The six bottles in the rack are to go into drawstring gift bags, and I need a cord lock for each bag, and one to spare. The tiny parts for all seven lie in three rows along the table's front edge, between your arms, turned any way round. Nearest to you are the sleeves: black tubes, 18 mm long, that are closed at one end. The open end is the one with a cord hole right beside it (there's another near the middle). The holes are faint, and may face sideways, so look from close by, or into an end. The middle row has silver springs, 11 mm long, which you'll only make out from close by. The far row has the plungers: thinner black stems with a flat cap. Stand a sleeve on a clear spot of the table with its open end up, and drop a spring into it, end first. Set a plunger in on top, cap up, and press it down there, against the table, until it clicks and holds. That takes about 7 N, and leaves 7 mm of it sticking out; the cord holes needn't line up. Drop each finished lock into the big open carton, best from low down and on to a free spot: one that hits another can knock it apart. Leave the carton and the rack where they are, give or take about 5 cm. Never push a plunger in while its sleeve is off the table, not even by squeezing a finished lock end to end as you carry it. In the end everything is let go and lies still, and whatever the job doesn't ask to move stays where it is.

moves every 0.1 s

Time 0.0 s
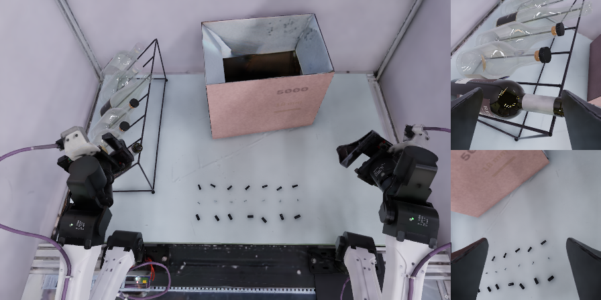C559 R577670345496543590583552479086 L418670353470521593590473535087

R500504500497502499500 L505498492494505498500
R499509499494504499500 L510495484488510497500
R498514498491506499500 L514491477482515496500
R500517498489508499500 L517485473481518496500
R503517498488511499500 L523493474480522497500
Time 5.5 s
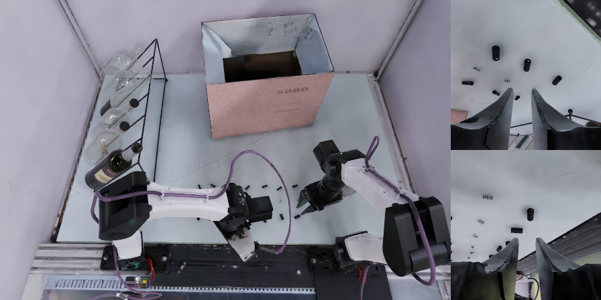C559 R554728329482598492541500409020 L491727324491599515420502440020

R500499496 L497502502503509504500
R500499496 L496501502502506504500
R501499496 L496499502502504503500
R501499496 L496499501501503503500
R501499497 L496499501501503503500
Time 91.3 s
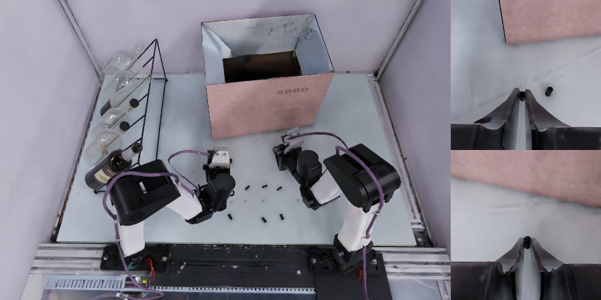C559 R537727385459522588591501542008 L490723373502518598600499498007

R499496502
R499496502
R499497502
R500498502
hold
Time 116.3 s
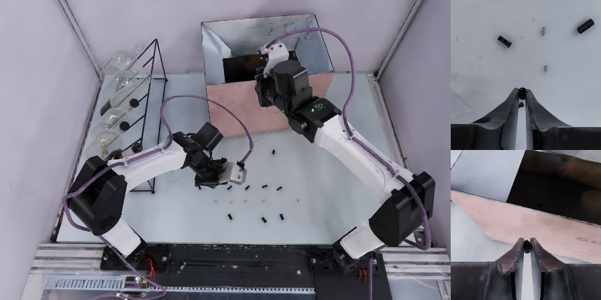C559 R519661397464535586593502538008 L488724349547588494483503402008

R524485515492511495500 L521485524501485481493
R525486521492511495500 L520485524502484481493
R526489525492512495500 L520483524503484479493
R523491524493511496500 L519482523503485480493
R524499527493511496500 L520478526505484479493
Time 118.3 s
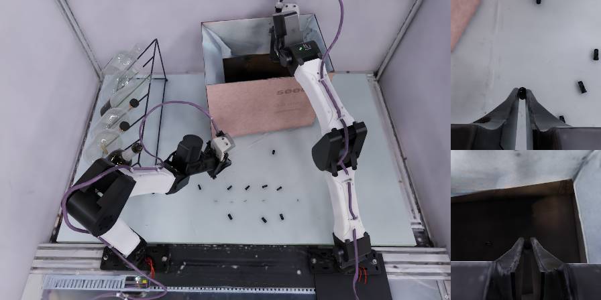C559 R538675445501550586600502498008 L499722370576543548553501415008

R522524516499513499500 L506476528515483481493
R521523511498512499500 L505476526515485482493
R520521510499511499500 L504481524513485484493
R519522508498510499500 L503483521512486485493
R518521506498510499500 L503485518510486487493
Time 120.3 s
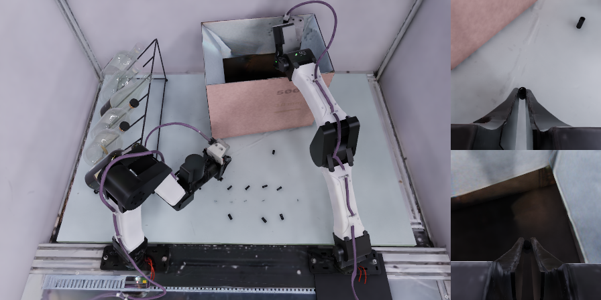C559 R547691450516555582598501480008 L499728377564524573575500434008

R505500498 L502491503503499497493
R502499498 L502494502
R499492499 L501497501
R499490499
R499490499
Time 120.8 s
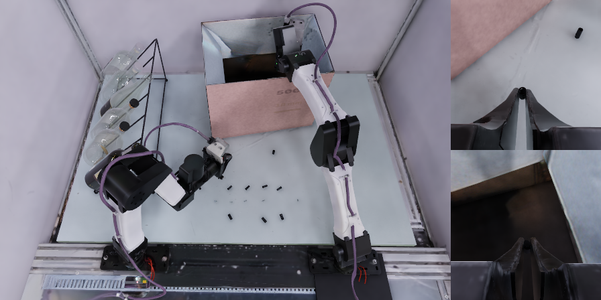C559 R548693450518556581598499479008 L499725378564520574576500435008

R499490500
R499491500
R500491499
R500491499
R500492500
R499494500
R499498500
hold
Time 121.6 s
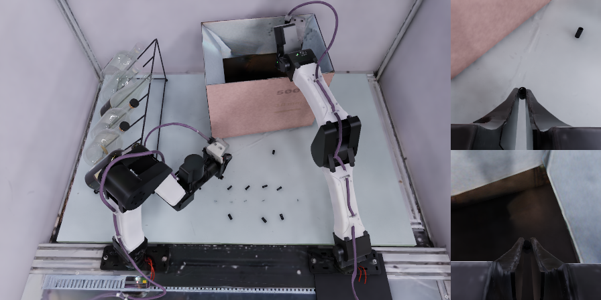C559 R549691450518555582598500479008 L499725378564520574576500435008

hold
R500501500499500500513 L500508500498500501493
R500501500499500500513 L501513500498500502493
R500500500499500500510 L501516500497500502493
R499504500 L501512501
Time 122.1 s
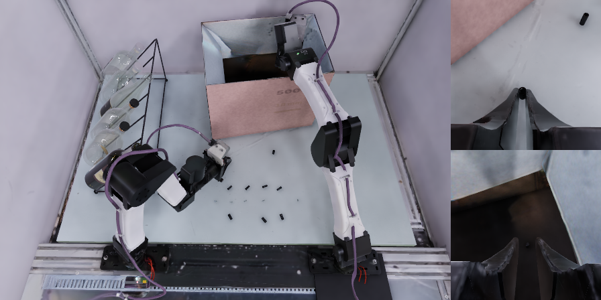C559 R548688450517553583598501479020 L498731377563525573576500435008

R499508499 L503503502
R500512499497500499500 L503499503
R500513500497500499500 L504498504503500498493
R500514501 L504498504503500497493
R500513501 L503501504502500498493
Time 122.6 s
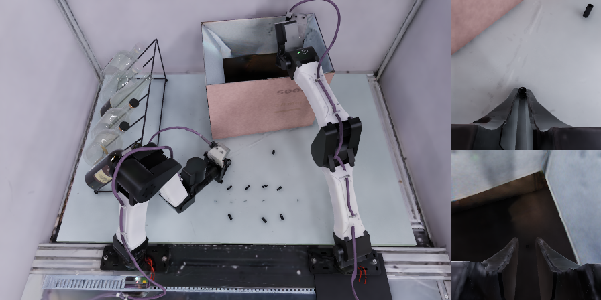C559 R549688450517553583598501479020 L498734377563525573576500435008

R500512501 L503501503
R500511501 L502501502
R499507500 L502501502
R500504500 L502501502
L502501502
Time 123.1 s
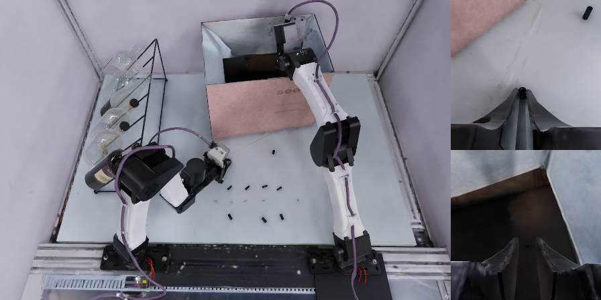C559 R548690450518555582598500479020 L499734377563524574576500435008

L502501502
L502501501
L501501501
R499498500
R500497501
R500497501
R500497501
R499497501
R499497501
R500497501
R500497501
R500497501
R500497501
R500497501
R499497501
R500497501
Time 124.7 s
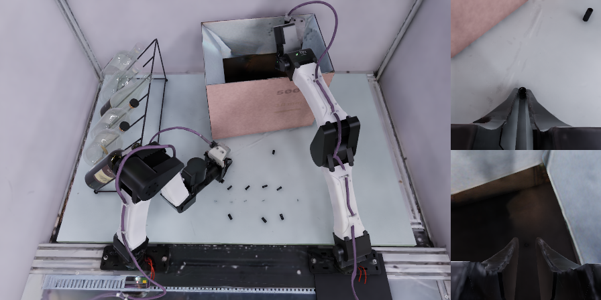C559 R549691450518555581598500479020 L499734378563523574576500435008

R500497501
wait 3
R500502499
R500502499
hold
R500502499
R498492496500498500500 L500501499500500500514
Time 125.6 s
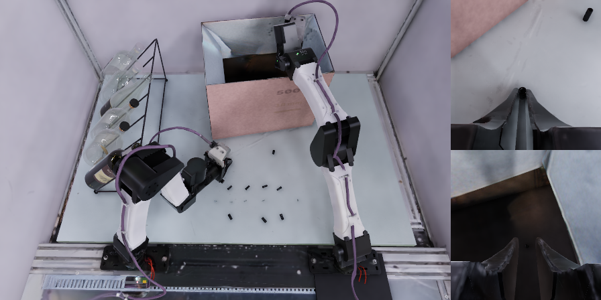C559 R548690450518555582598500479020 L499734378563523574576500435008

R496482492500497500500 L500501499500500500513
R494469486501495500500 L500501500500500500512
R494456481501493500500 L501497500
R494450477502491500500 L501498501
R494441470502490500500 L499491499
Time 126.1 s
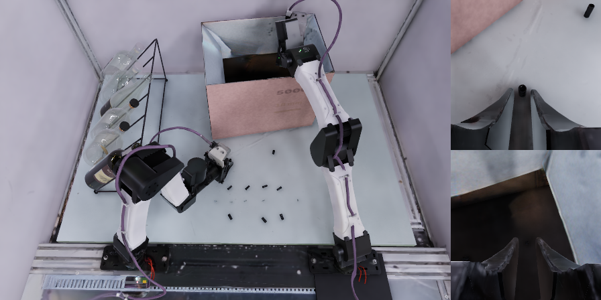C559 R548685448515555582598500482020 L499734378563525573576499435019

R496439464501490500500 L498484498
R497437459501490500500 L497478496
R496447466501492500500 L497479496
R498446456500492500500 L495469493500502500500
R499445447498491500500 L493464490497504503500
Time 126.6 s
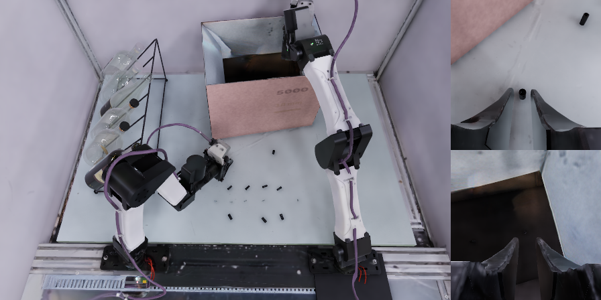C559 R549670439510555583599501488020 L499729377563526573576499435020

R499451438495491500500 L493468488494507506500
R499453435494491500500 L496477487492510508500
R499460437493492500500 L496495489489511511500
R498475452494493500500 L496506493491509511500
R498488452491494500500 L496503491492510511500
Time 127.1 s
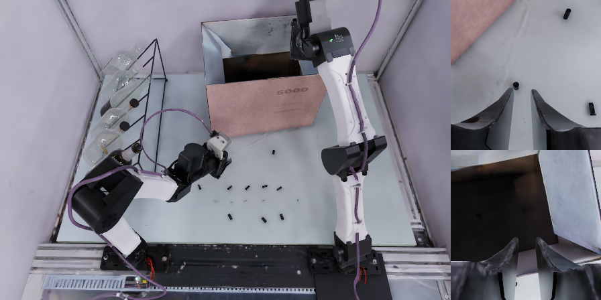C559 R550657423505559581600501493020 L497723373566539564570497429020

R498497447488494500500 L497496490494511510500
R498497443488494500500 L498488492495512510500
R497503443488494501500 L499484492496512509500
R497510445488495502500 L498488490495512510500
R498518447487496502500 L497492487494513511500
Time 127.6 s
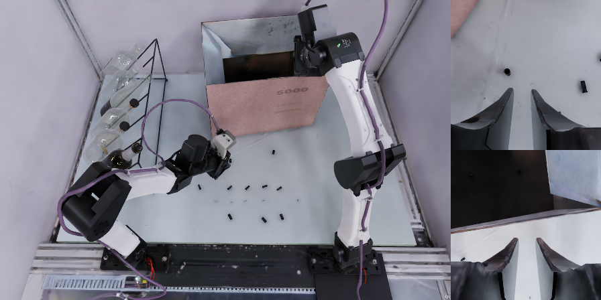C559 R551661406503572570600498498020 L497723369567554551562498422020

R496513462491497503500 L496493490496510509500
R494516467492498503500 L496492489497511508500
R494520467492498504500 L496490488497511508500
R495527461489498503500 L498488488497512509500
R494516469493498504500 L500486492499510506500
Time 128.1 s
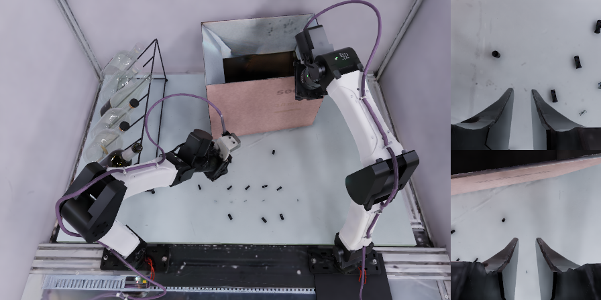C559 R552673393503582557600497499020 L495724364563567539555498416020

R494513471494498504500 L500488489499511507500
R494517470494498504500 L499491485498512508500
R495526464491498503500 L499491484497514510500
R495519470493499503500 L502489487499512507500
R494518472493499504500 L501492485498513507500
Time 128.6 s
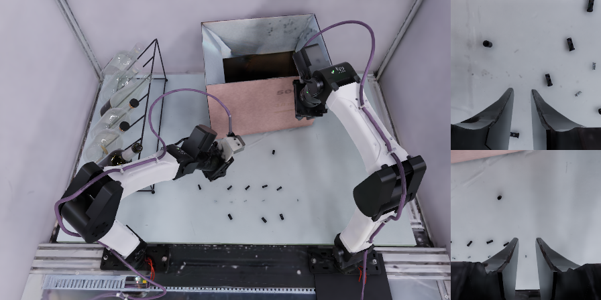C559 R552682384502588548600497500020 L494723361558576530547499412020

R494521471493499504500 L500497483497513509500
R496528465490499503500 L499498482496514511500
R495520470492499503500 L501498486497512508500
R495519472492499503500 L499501485497511509500
R495522471492499504500 L497503484497511511500
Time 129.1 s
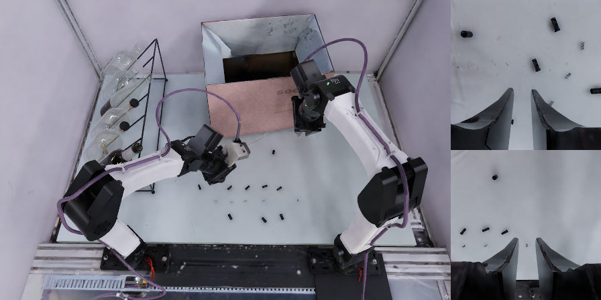C559 R552691376502592539600498500020 L493723356553583521538499408020

R496530464489499503500 L498502483497513512500
R496522470492499503500 L499500489499511509500
R495521471492499503500 L496501490499510510500
R495523470492500504500 L495502489499511512500
R497529464489500503500 L496503487498512514500
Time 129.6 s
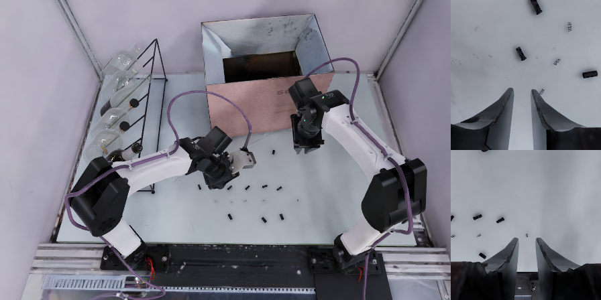C559 R553703367501596528600498500020 L493724350543589512528499404020

R496522470491500503500 L497502490499510510500
R496522471491499503500 L495503490499510511500
R496524469491499503500 L494503491499510512500
R498530462488500502500 L496503490500512513500
R498523467489500502500 L497503491500511510500
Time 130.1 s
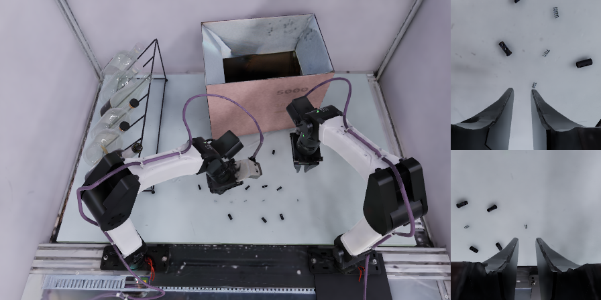C559 R554716356501599514600499500020 L492727345530595504517499401020

R497522470490500503500 L494505489500512514500
R496523472491500503500 L493507490499513516500
R497520474492500502500 L495505492500512514500
R497521477493500502500 L493507492500513515500
R495519483495500502500 L491506493500512515500
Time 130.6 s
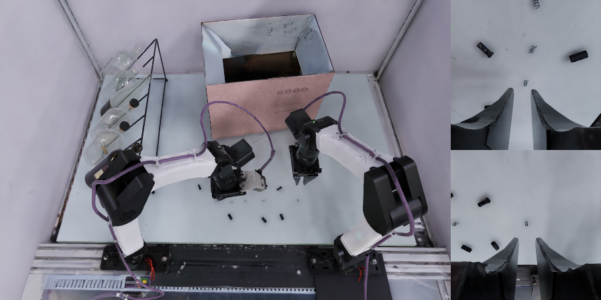C559 R554723351500600508600500500020 L492730342517599501507500400020

R496518484495500502500 L494504496501511513500
R497517484494499501500 L495504497500509510500
R498516485494499501500 L494502498501507508500
R499517484493499500500 L495500500501506506500
R500516483493499500500 L497500500501506505500
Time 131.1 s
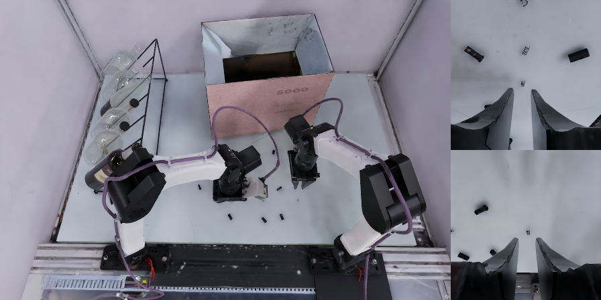C559 R553728349499600507600501499020 L491732341505600501499501400020

R500514483493500500500 L498500500500506504500
R501512483493499500500 L498500500500506504500
R501512482493499499500 L498500500500505504500
R502512481493499499500 L498500499500505504500
R502510482493500499500 L498499499500505503500
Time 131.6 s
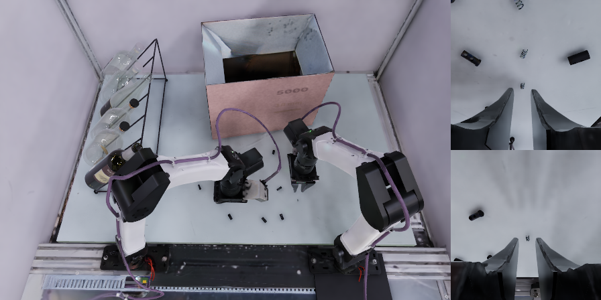C559 R553732348499600505600501499020 L491734340502600501496501400020

R501507483493499499500 L498498500500504503500
R500504485494499499500 L498498500500504502500
R500503485494500499500 L498498500500504502500
R500503485494500500500 L498498499499504502500
R501503485494500500500 L499498499499503502500
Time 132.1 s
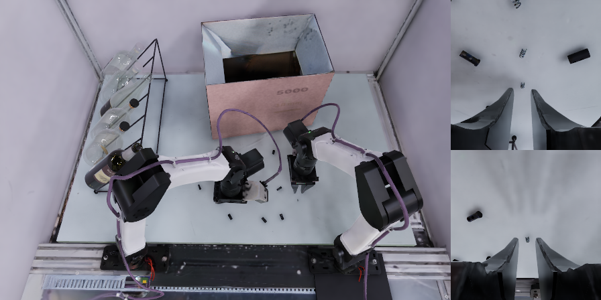C559 R553733348499600504600501500020 L490733340501600501494501400020

R501503485494500499500
R501502487495500499500
R501501491496500499500
R502500495
R502500497
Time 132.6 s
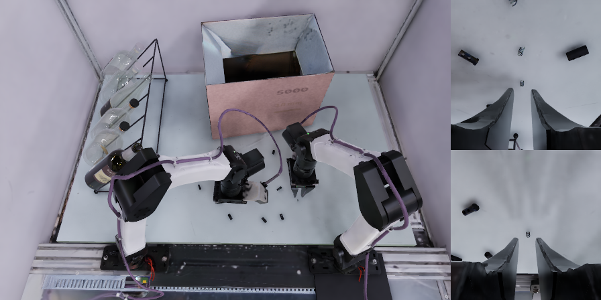C559 R553734345500600500600500500020 L490733340499600500492500400020

hold
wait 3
R500503501501499500500 L500504501500501499500
R500506501 L500506500
R500509501 L500509501500502499500
R499509503501498501500 L500511501
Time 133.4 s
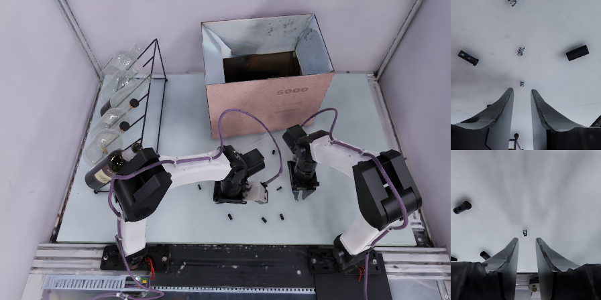C559 R554735343501600498600499500020 L490733340499600500492500400020

R498509505 L499513500
R497509506502498501500 L498515499
R498508506503498501500 L497514499
R498505506503498501500 L496512498
R498503506503498501500 L497509498
